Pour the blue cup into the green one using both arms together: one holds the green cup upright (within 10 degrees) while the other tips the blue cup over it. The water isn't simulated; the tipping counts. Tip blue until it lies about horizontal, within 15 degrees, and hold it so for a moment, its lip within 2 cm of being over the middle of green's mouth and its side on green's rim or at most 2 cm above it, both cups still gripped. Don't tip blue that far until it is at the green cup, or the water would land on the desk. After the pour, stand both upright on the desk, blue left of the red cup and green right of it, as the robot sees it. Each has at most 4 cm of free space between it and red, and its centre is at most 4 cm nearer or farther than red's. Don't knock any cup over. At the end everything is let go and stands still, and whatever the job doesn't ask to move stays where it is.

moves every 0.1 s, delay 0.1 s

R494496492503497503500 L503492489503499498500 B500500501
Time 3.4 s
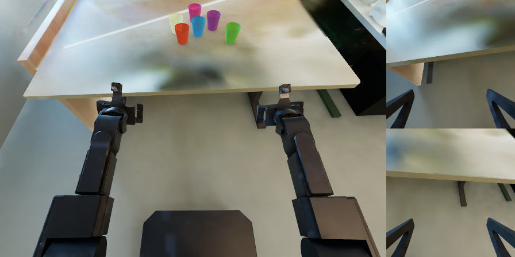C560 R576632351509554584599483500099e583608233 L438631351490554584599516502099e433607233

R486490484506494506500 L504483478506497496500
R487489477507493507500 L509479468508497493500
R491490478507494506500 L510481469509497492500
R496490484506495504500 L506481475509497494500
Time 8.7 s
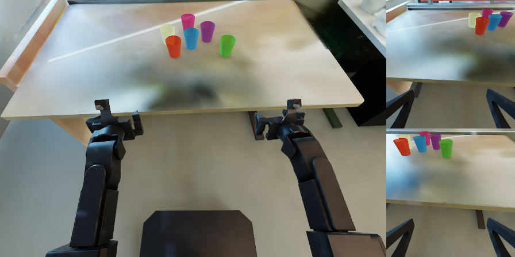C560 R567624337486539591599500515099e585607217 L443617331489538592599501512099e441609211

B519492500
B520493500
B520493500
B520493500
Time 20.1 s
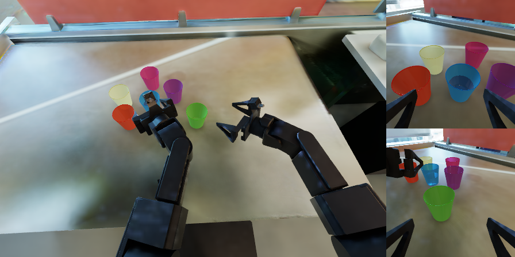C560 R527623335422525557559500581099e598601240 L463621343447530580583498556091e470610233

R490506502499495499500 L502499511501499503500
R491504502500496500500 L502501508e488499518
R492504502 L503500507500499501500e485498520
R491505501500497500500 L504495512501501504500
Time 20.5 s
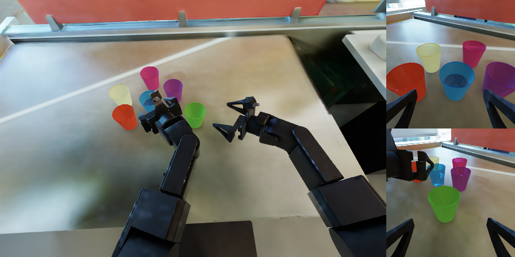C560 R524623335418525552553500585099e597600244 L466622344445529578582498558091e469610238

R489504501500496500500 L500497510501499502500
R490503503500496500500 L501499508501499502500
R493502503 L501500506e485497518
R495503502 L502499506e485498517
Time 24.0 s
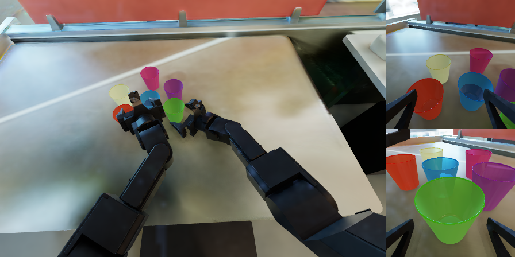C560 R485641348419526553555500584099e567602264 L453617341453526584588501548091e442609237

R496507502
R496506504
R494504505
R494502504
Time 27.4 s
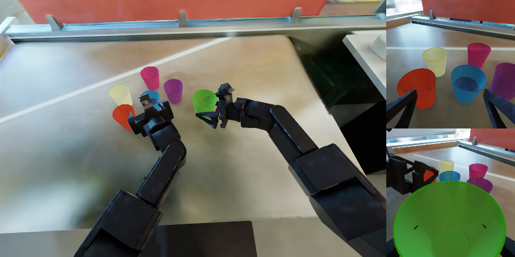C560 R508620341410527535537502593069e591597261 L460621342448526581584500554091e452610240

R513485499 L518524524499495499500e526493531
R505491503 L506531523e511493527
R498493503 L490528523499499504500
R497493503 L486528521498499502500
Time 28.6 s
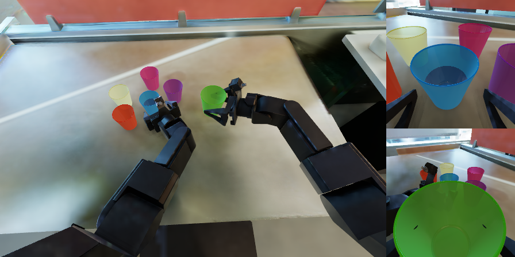C560 R513615340410527534535500594069e595595261 L463642356445527579582499557091e460605256

L486501512
L486500512e491493517
L487501512e491493517
L487497514501500505500
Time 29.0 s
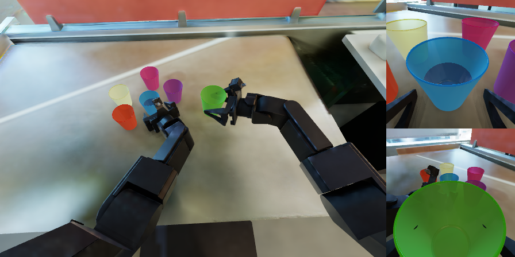C560 R513615340410527534535500594069e595595261 L460645357445529578581498558091e459605259

L491497512
L493497509500499501494
L494497507500499501494
L494496507501499501488
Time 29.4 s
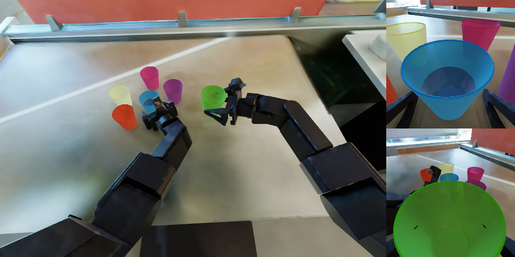C560 R513615340410527534535500594069e595595261 L459645359444527579582500558087e458604261

L494495507501499501488
L495495507501499500488
L496495506501499500488
L496498503500499501488
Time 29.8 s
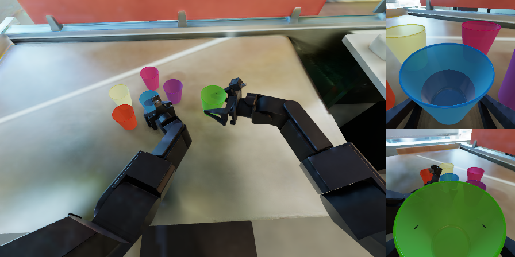C560 R513615340410527534535500594069e595595261 L459644360444526579581500558069e458603262

L498500501500500501488
L499500501500500500494
L499500500500500500494
L498500500500500500494
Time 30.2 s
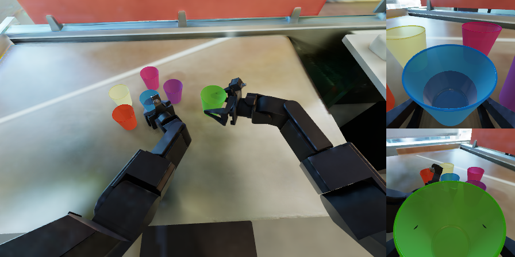C560 R513615340410527534535500594069e595595261 L458644361444526578581500558067e458603262

L499500500500500500504
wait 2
L501489497500502500500
L504477493500503500500
L507467492503511501500
L515471489503519499500
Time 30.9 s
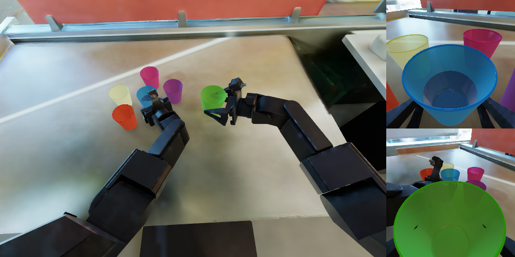C560 R513615340410527534535500594069e595595261 L457638361446528579583502556067e453603261

L513473487503521500500
L510472489503520500500
L514470492503521499500
L515472491503522499500
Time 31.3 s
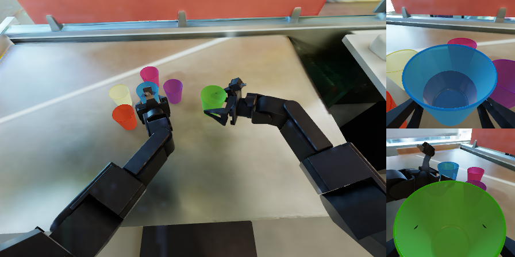C560 R513615340410527534535500594069e595595261 L460630359469528591595501532067e437603254

L514477490502521499500
L513481488501520499500
L515481489501521499500
L515481489501521499500
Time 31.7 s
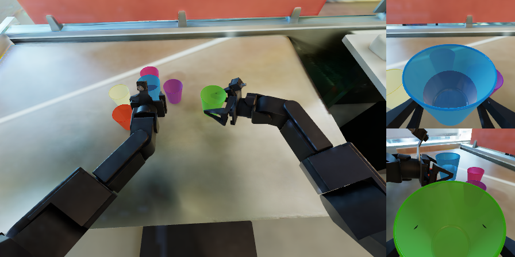C560 R513615340410527534535500594069e595595261 L463621357497527596600501503067e421599251

L513481490501520500500
L513480492501520500500
L517482493501521499500
L516477498502520499500
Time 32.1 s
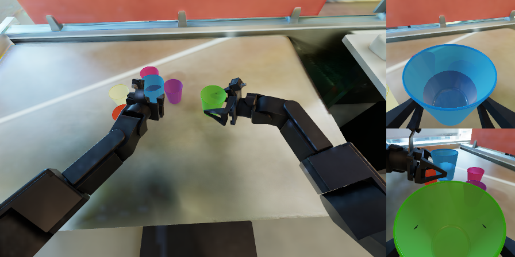C560 R513615340410527534535500594069e595595261 L468617353525530592596500474067e408592250

L517473501503520499500
L518475500503520499500
L519480500503519500500
L519485501502519500500
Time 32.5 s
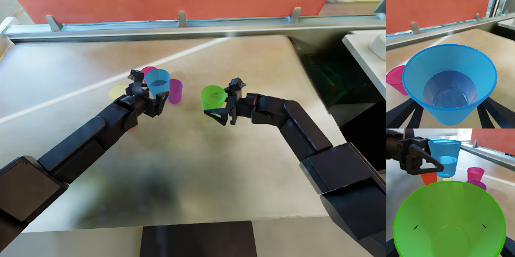C560 R513615340410527534535500594069e595595261 L474610352551528581585499447067e401584255

L519488503500519500500
L517490505500518500500
L519491506501518500500
L520493505501516500500
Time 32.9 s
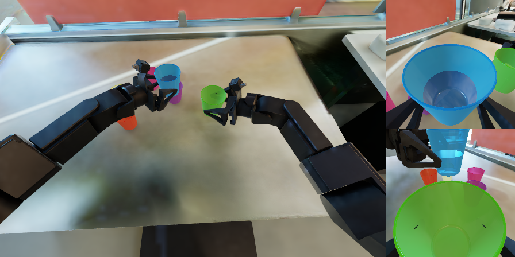C560 R513615340410527534535500594069e595595261 L483604351573527563565499424067e399577263

L516496505500510500500e510497517
L516498504500505499500e512503511
L522499502500504498500
L523496502500504498500
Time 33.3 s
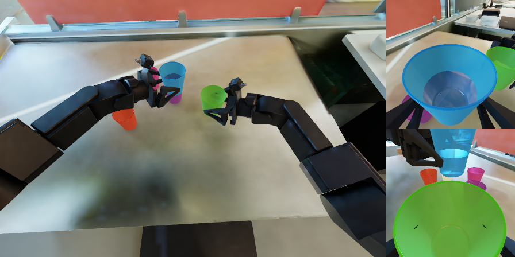C560 R513615340410527534535500594069e595595261 L486604352580529553555500417067e400574269

L520495502501503498500
L518497501501503498500
L518498499500504498500
L519497500500504498500
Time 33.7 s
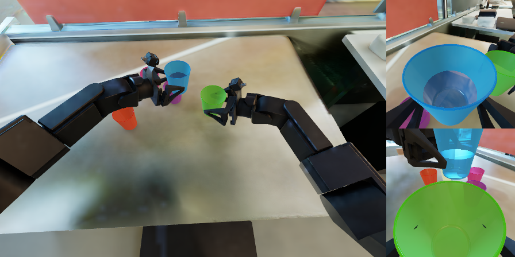C560 R513615340410527534535500594069e595595261 L490603353581529551553500415067e402575271

L518495502501503498500
L516497501
L513498499
L511498499
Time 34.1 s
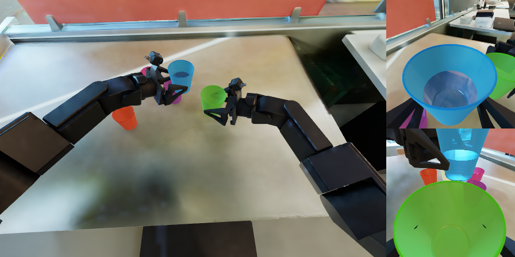C560 R513615340410527534535500594069e595595261 L492603353582528549551500414067e404575272

L511497499
L511497499
L511497499
L509498499
L505499500
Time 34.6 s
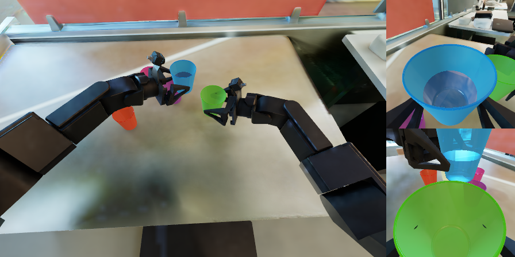C560 R513615340410527534535500594069e595595261 L494603353583527548550500413067e404575273

hold
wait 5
L500499500503500506500
L500497500507500511500
L503489497511501513500
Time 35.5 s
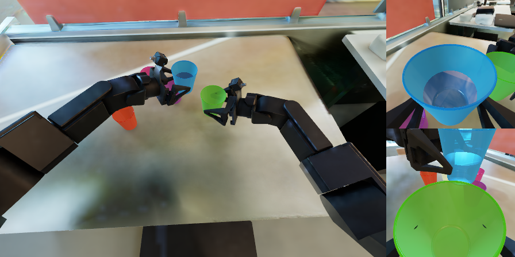C560 R513615340410527534535500594069e595595261 L494604354581531550551505414067e405575274

L504485494512502514500
L503485494512502515500
L500487495512502516500
L500487494512501515500
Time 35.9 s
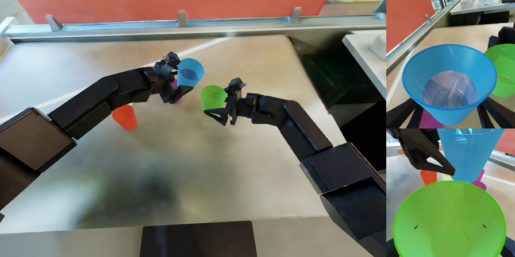C560 R513615340410527534535500594069e595595261 L497601354574540554546529416067e405573276

L501487494513501515500
L503488491512502515500
L503488492512501516500
L503487492512501515500
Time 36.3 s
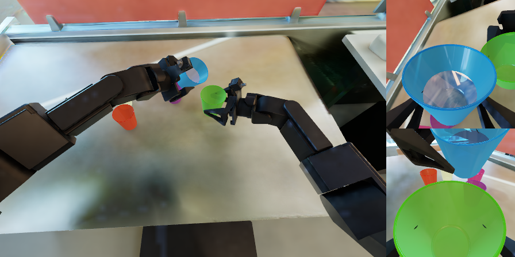C560 R513615340410527534535500594069e595595261 L498598353564547561535553423067e405571278

L505488491512501515500
L506489491512501515500
L508490490511502514500
L510490490511502514500
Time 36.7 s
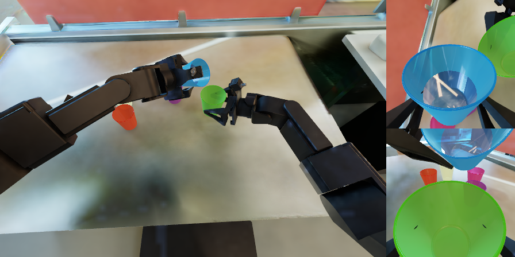C560 R513615340410527534535500594069e595595261 L498596352551550570520572433067e406569281

L513490489512502514500
L515491488511503514500
L514493488509503512500
L510494492507502508500e507503504
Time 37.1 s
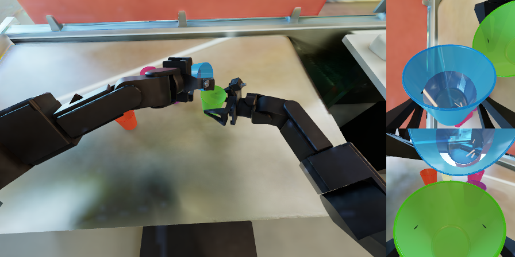C560 R513615340410527534535500594069e595595261 L500594350540549577502584445067e408567284

L509495492508502509500e508503504
L508496492509501511500
L508499490505502507500
L509496492505502506500
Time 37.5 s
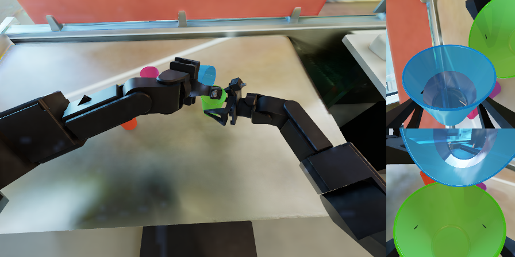C560 R513615340410527534535500594069e595595261 L502593349534546582488588455067e411567287

L505495495507501508500
L506495495504502504500
L505496494
L502497496
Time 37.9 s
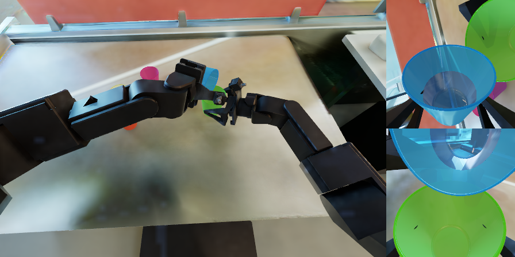C560 R513615340410527534535500594069e595595261 L504593348531544584480590461067e413566288

L502497496
L502497496
L502497496
L501498497
hold
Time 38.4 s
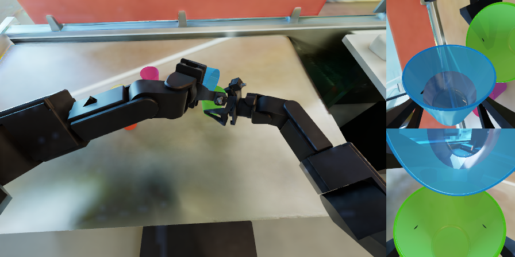C560 R513615340410527534535500594069e595595261 L504592347531544584480590461067e413566288

hold
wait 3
L498502501497499496500
L496502502494498491500
L492502505492498487500
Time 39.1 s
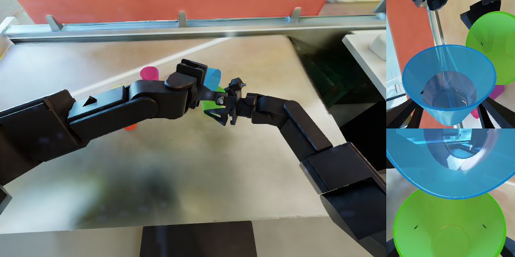C560 R513615340410527534535500594069e595595261 L506591347534544583484590459067e413566288

L487505507489498485500
L481513508487497486500
L478517509487496487500
L479517510487496486500
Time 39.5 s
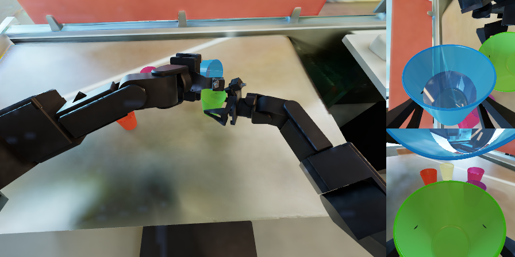C560 R513615340410527534535500594069e595595261 L506589348546546576503584447067e410567285

L479516510487496486500
R499501500 L473518509488496488500
L468519507490496488500
R494503500 L458521504492494492500
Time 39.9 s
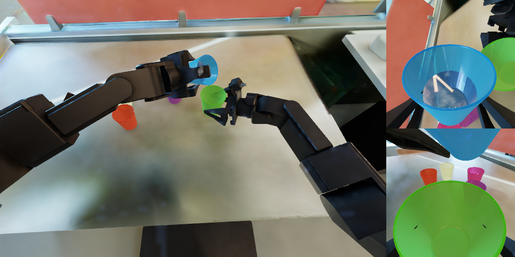C560 R513615340410527534535500594069e595595261 L502590349557546568521572434067e405568280

R490505499 L452523501493493495500
R486507498 L451521498495494495500
R491506498 L464517500497495498500
R489508498499501499500 L465518498495495497500
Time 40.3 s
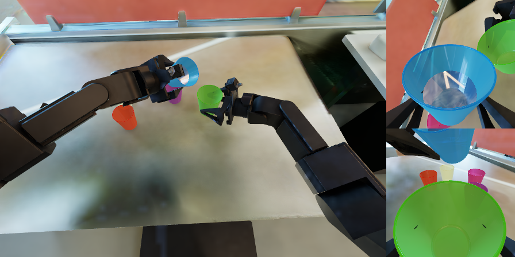C560 R510615340409526534535500594069e593596261 L488594349558544568531566431067e397567272

R485511498 L463515497495496494500
R479513494499500500500 L450520497495494495500
R486513493 L461519500495494498500e486500477
R486514495499501499500 L463518499495494497500e488501478
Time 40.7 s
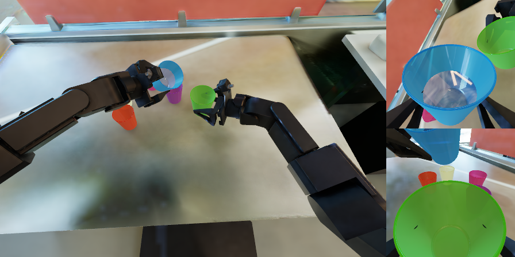C560 R504616341410525536537499593069e589598261 L477597348560542568538560429067e390566265

R484516497 L462515498495494492500
R477516493498501500500 L452520496494493493500
R484515493 L458520499495494498500
R485515494498501499500 L461518498495494497500
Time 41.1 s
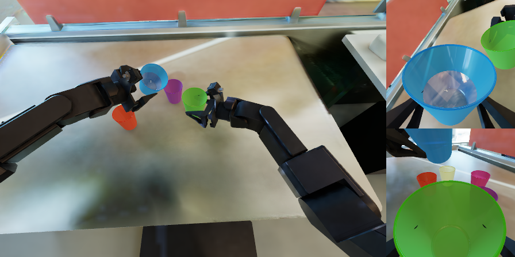C560 R498618340411525538539499592069e584600261 L467599346561539569547552428067e386565258

R484517496 L461515497494495493500
R477517493498501500500 L450521495493493494500
R483515493 L458519498495493498500
R485516493498501499500 L461518497495494497500
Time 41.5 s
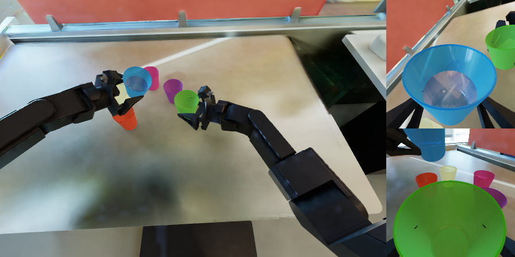C560 R491621340412524540541499591069e579601261 L456602345562536569555542428067e382562252

R484517496499502498500 L461515496495495492500
R478518493 L448520496494493494500
R483515492498500499500 L456519497495493498500
R486516495498501499500 L459518497495494497500
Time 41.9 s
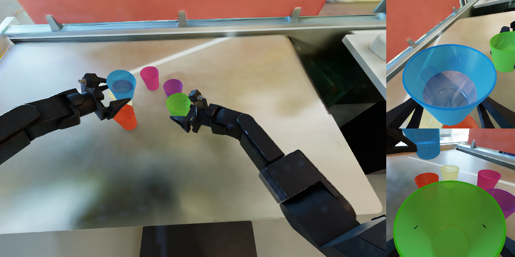C560 R485623340413524542543499590069e574603261 L444604344563533570562533429067e379559248

R485518497498502498500 L460516494494495493500
R478520495 L448521495493493494500
R483515494498500499500 L456518496495493498500e496498488
R485517496 L459522497495493498500e498502490
